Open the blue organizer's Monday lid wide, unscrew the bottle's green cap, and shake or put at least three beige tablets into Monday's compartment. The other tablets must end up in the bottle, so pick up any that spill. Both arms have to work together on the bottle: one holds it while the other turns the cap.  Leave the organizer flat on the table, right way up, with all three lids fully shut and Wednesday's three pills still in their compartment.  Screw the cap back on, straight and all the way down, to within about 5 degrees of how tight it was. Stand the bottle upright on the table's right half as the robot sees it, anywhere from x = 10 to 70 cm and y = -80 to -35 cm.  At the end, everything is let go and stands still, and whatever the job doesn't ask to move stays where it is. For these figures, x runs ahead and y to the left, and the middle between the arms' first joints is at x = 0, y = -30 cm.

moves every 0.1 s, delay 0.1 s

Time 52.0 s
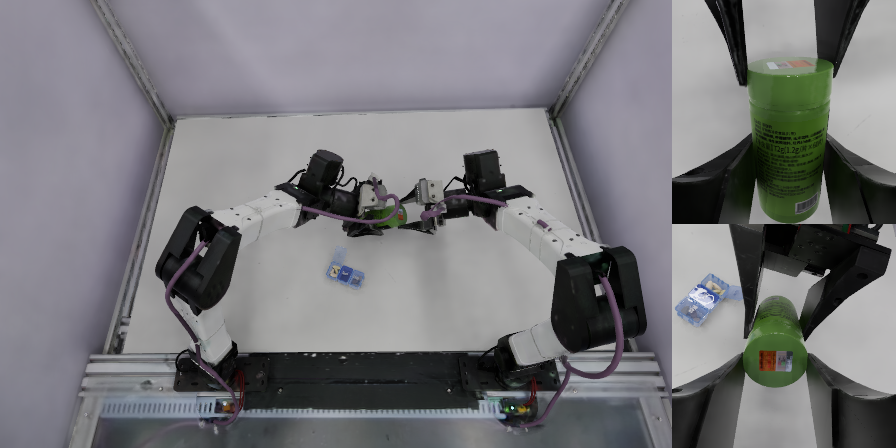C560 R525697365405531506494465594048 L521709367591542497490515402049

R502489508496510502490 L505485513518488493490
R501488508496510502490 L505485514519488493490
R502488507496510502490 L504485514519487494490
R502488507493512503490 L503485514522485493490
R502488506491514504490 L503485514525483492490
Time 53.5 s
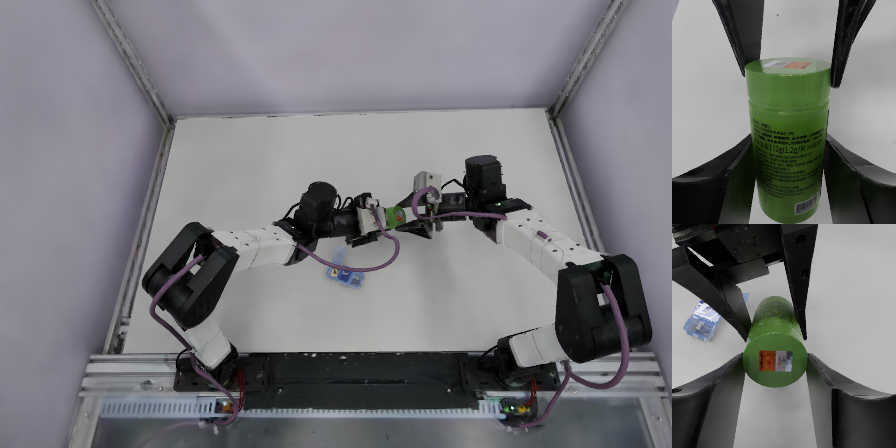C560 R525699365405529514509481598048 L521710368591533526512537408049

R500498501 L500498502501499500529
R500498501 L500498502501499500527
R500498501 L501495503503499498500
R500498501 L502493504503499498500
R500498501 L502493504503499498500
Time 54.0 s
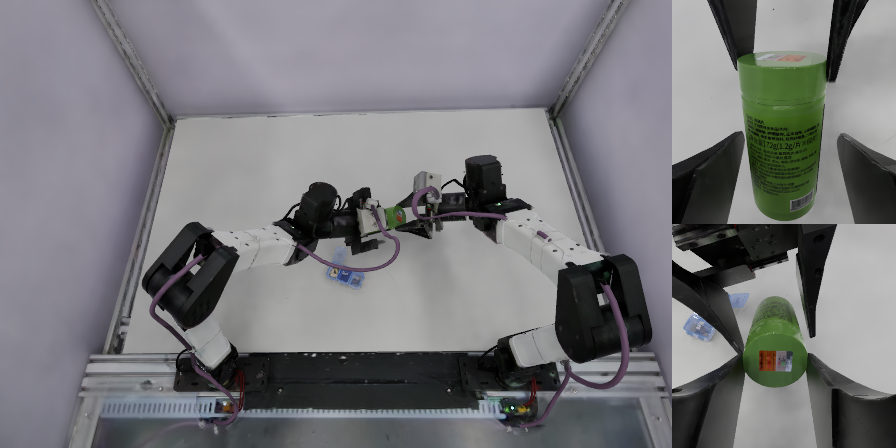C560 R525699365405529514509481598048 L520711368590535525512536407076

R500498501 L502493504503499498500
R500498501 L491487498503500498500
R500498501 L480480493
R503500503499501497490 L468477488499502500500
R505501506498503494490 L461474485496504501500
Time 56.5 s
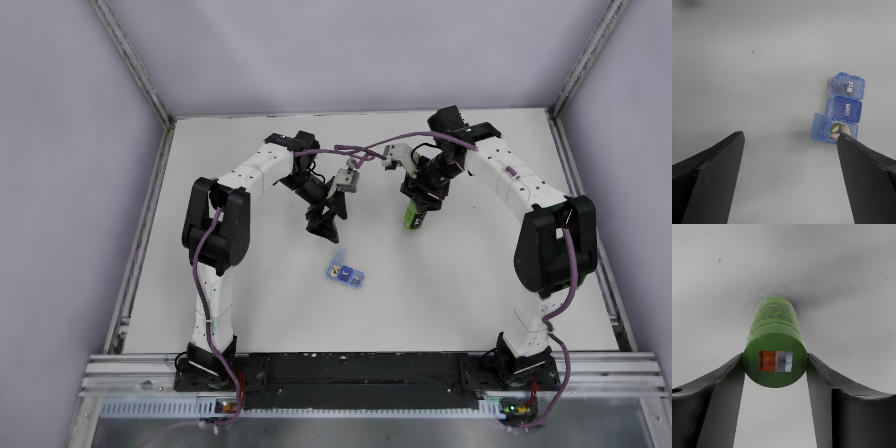C560 R540710381455588513525499597048 L497719368573559466479472406076

R505516496496503494490 L497495490489501498500
R505513496497502495490 L497494489490500498500
R504511496497502496490 L498494489491500498500
R504510496497502496490 L499493490491499498500
R503510496497502496490 L499493491491499497500
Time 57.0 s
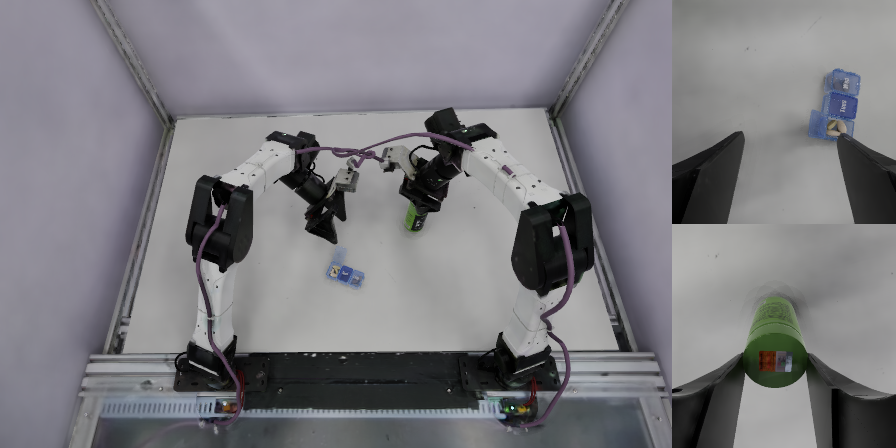C560 R541712381457589512526499596048 L497719368572558463478469408076

R503510496497502496490 L499494492492499498500
R503509496498501497490 L499496493493499498500
R503507496 L500498494495500499500
R502504497 L500498496
R501502498 L500499498
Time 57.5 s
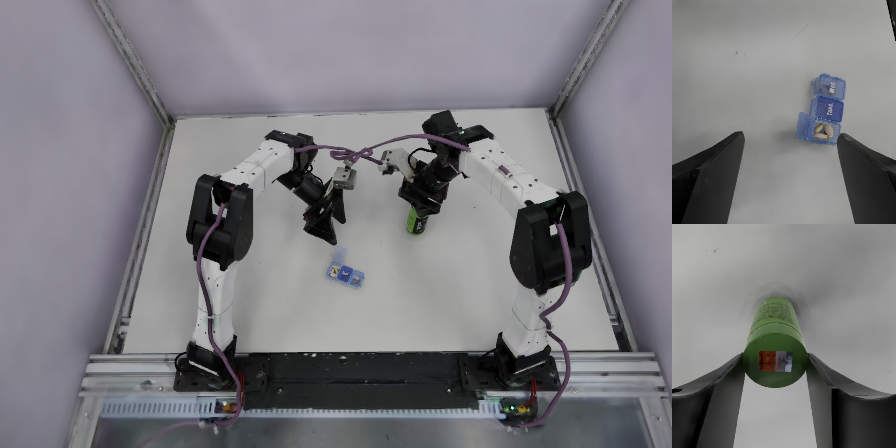C560 R541714381460591511527501596048 L496718366574554459478463410076

hold
hold
hold
hold
R501501499500500500531 L500501501501500501460
R501501499500500500531 L500501501501500501460
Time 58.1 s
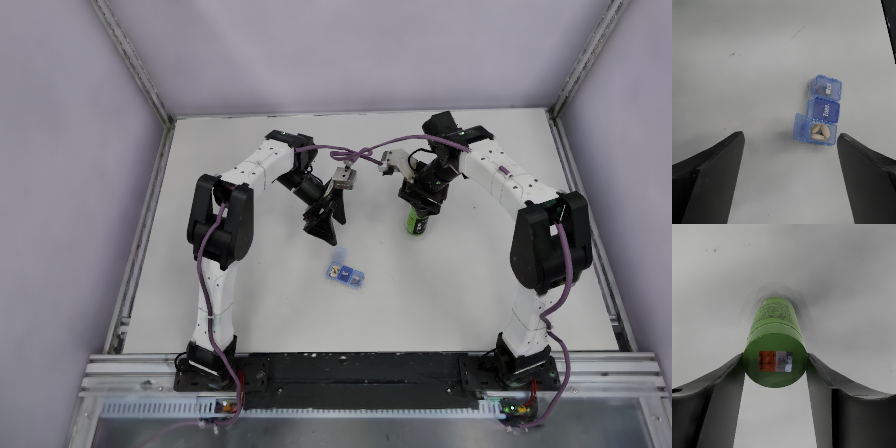C560 R541714380460591511528500596049 L496717365574553459477462410070

R501501499499500500529 L500501501501500501460
R500497501 L500501501501500501462
R499496503 L500501501501500501467
R499495503 L500501501501500501486
R499496503
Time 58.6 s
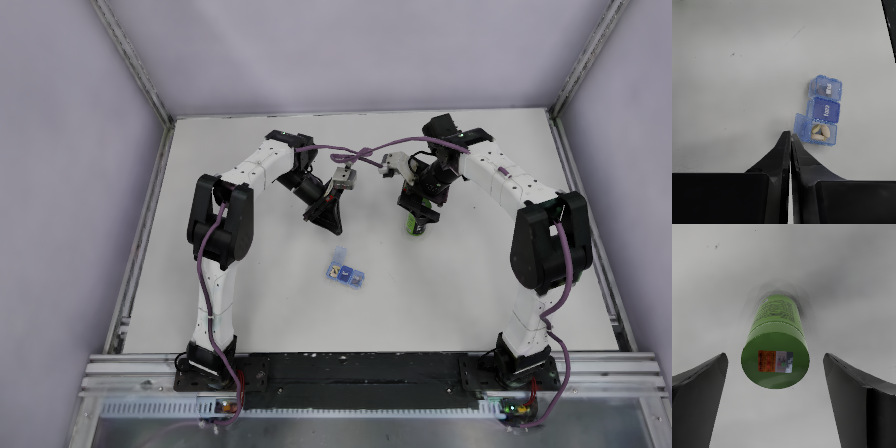C560 R542715380460591510528501596078 L497717365574553459477462410000

R499496503
R499496502
R503493500
R508490497
R519483493
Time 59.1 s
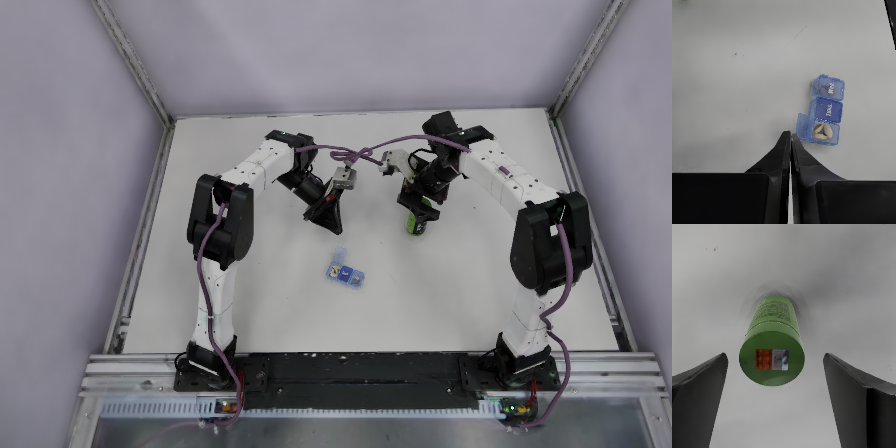C560 R541714380460591511528501596078 L497718366574554459477463410000

R529476491
R526477492
R515473482504499506500
R502472471507499511500
R492478459507500516500
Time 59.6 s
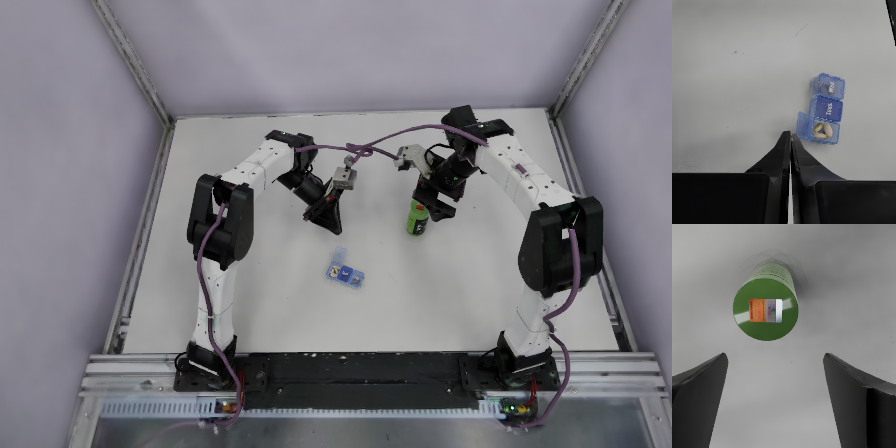C560 R549709378460591511530502595078 L496718366574554459478462410000

R484484454508501519500
R480489463508502519500 L500499500
R470500472507502519500 L499499501
R461507480507503518500 L499499501500499500500
R454514481506502518500 L499499501
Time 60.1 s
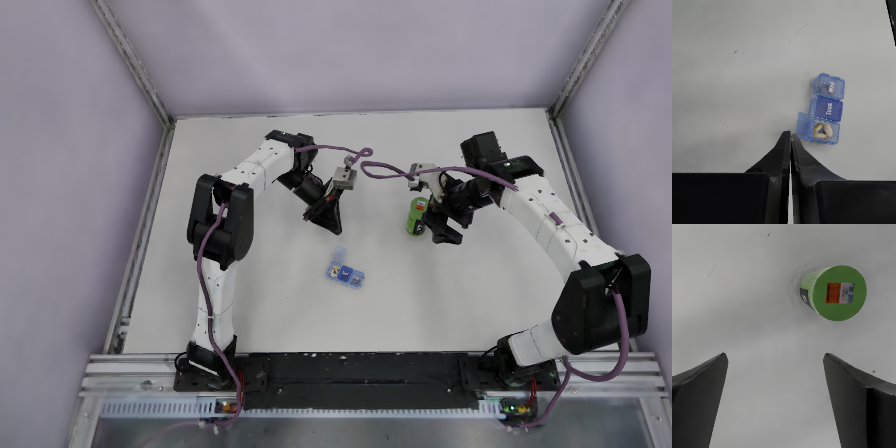C560 R546704361446582519532500595078 L496718366574554459478462410000

R464510488505503515500
R465506493506504515500 L499499501
R462506495508505516500 L498499501
R457512489507504516500 L498499502
R465508491506503513500 L498499501500499500500
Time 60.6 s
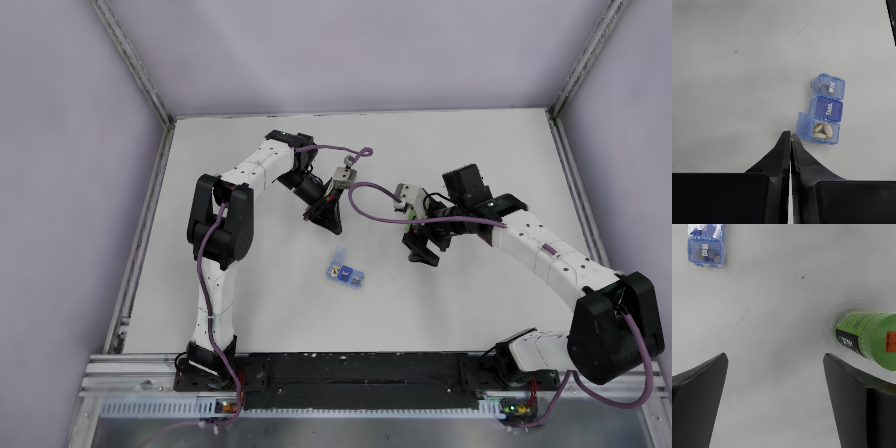C560 R533711353435573522533501594078 L496718366574554459478462410000

R466505496507505514500 L498499502
R466505499509507514500 L498499502
R463509494509507515500 L497499502500498500500
R468506495508505513500 L498499502
R472500502509506513500 L498499501
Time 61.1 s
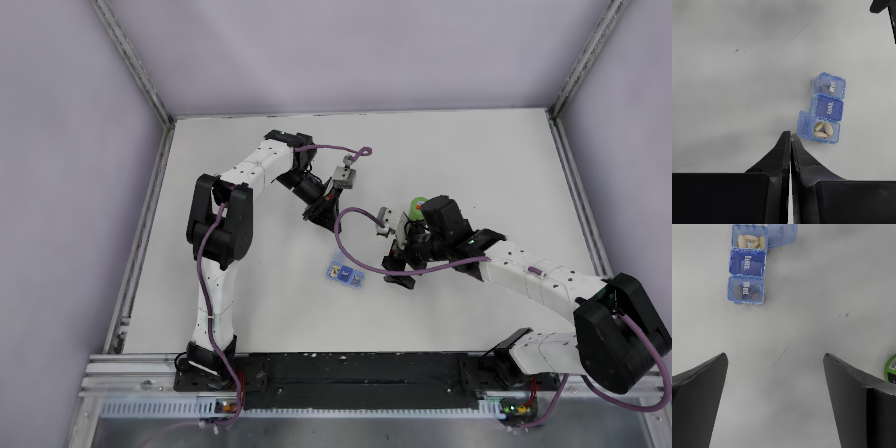C560 R520718346427564523533503594078 L496718366574554460479462410000

R476498505509507512500
R478501503507506511500
R480504500505505509500
R484504502505505508500
R487502502505505507500 L500498500
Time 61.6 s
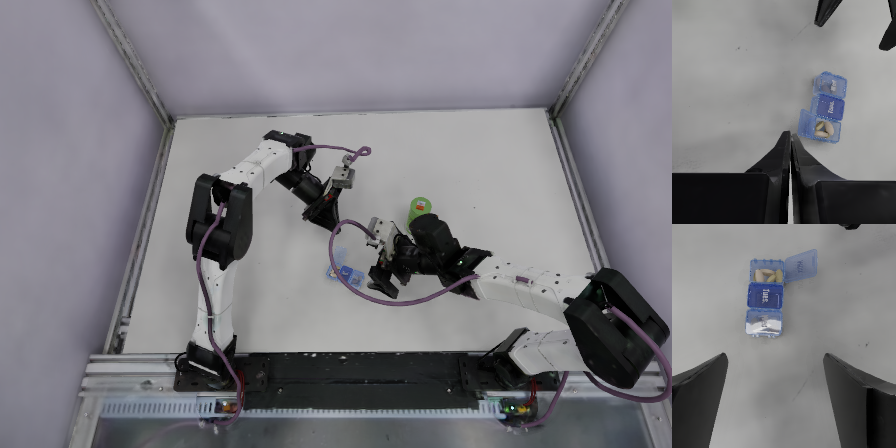C560 R512720344422556529536502593078 L496718367574554460480462410000

R490502502505504506500 L500498500
R491502501504504506500
R492503501504504505500
R492504500503503505500
R494502501503503504500
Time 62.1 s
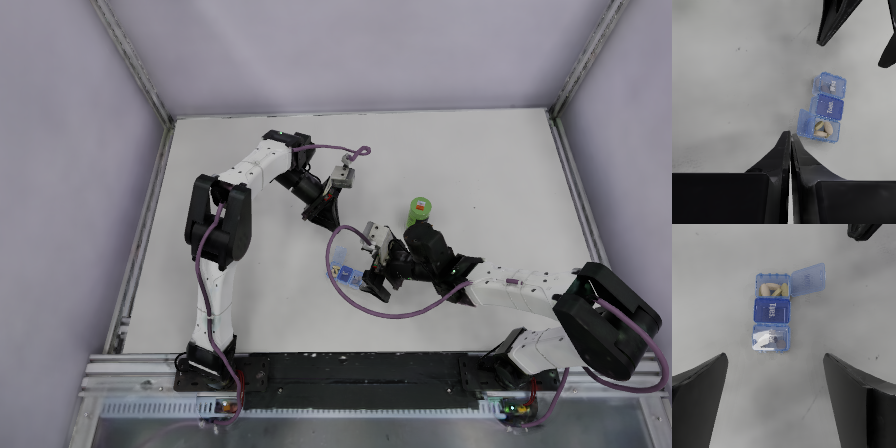C560 R508721343420552531537501593078 L496717367574554461480462410000

R497501502503503504500
R499500502503503503500
R500501501502502503500
R501501501502502502500
R501501501502502502500
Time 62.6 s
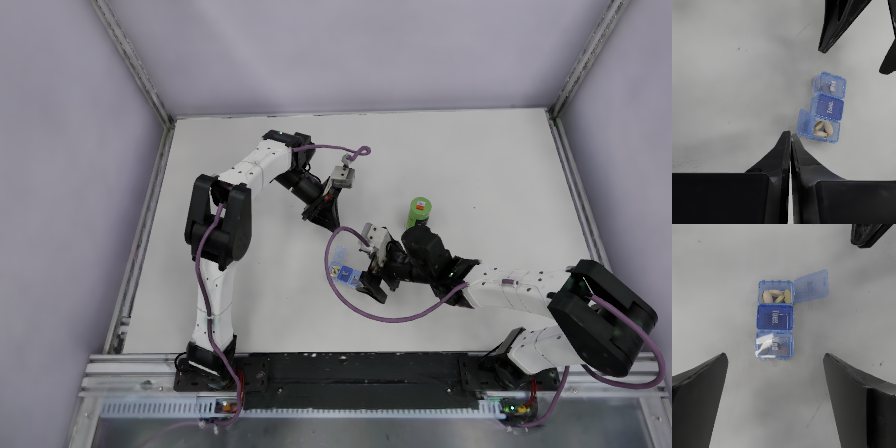C560 R506721343419550532538501592078 L496717367574554461480462410000

hold
hold
R499498501
R499498501
hold
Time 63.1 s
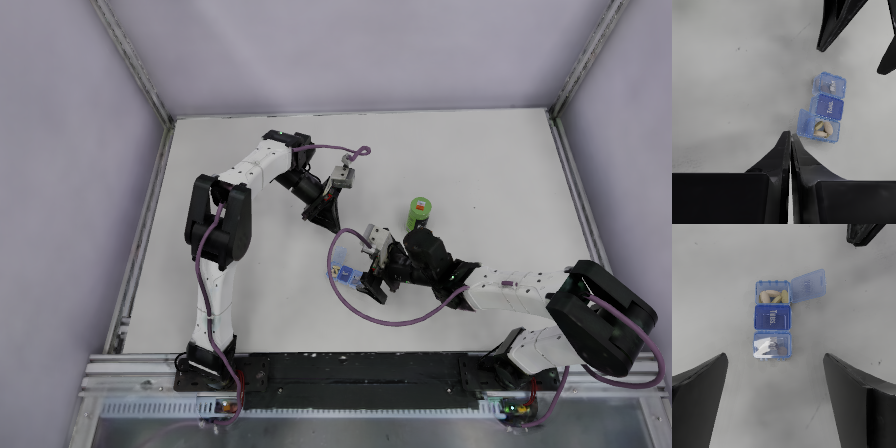C560 R506721343419548535540501592078 L496717367574554461480462410000

hold
hold
R498506499499500500494 L502504500
R496511499499500499494 L503507500
R494518500499500499495 L505511500
R493520500 L506513500
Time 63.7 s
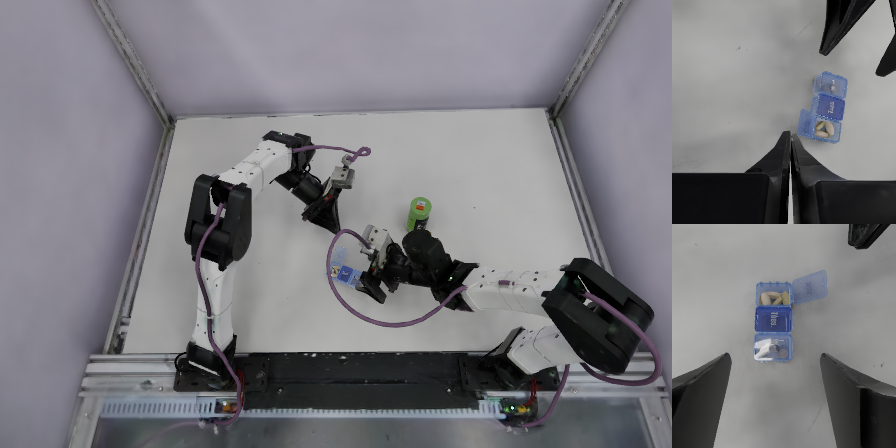C560 R506723343419548534540501592073 L496718367574554461480462410000

R493517502 L507514500
R494508502 L506511500
R494504504502501502500 L505511500
R494502504502501502500 L505511499
R495505504 L506513498
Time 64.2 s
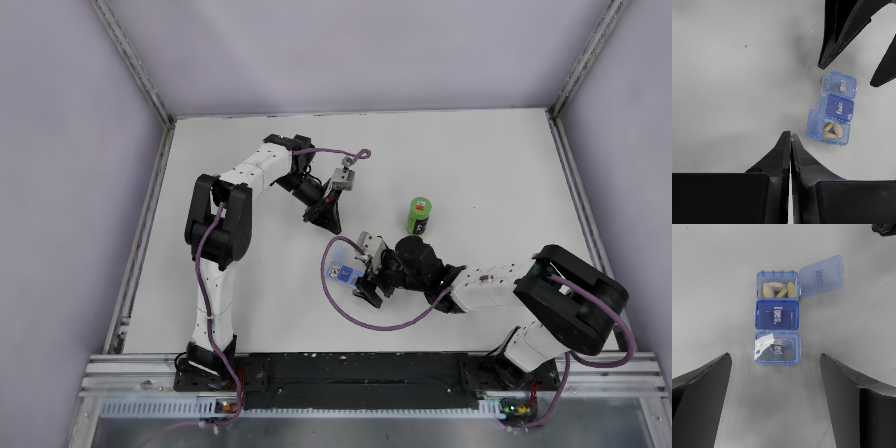C560 R504729343420550534540501592072 L496720368575555463481464409000

R495508503 L506513497
R496507503 L507514497
R495507502 L507514496
R496504502 L507513496
R497501502 L506512496497501501500
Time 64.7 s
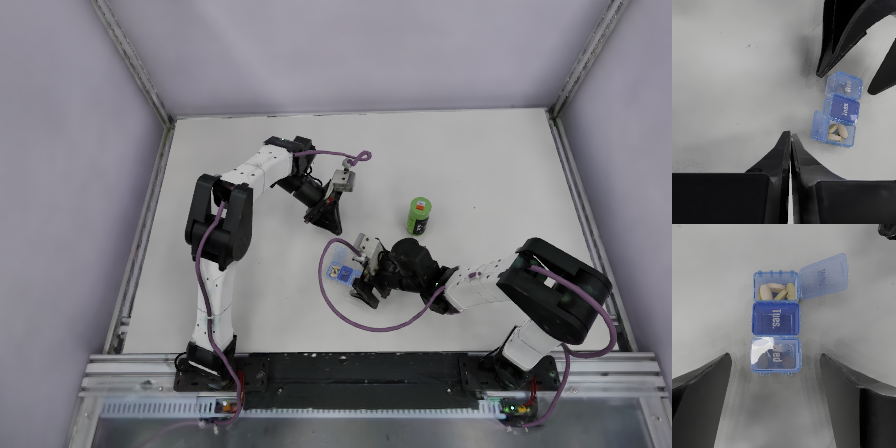C560 R502732344420550534540501592072 L496722368575555464481465408000

R499499501 L505511496497501501500
R499499501 L504511496497501501500
L504511495497502501500
L504510495497501501500
L503508497
